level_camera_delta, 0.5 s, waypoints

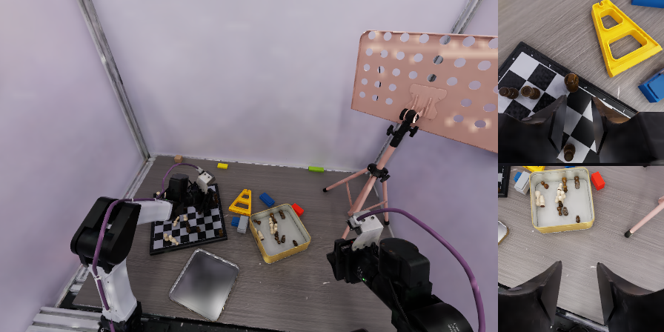R 242 561 251, -22 52 82, 97 0 25, 45. L -134 767 562, 63 49 60, 71 -5 -71, 31. Camera 828, 2 71 71, 100 -3 0

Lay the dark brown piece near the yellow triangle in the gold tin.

R500500500500500500501 L511499521507501498501
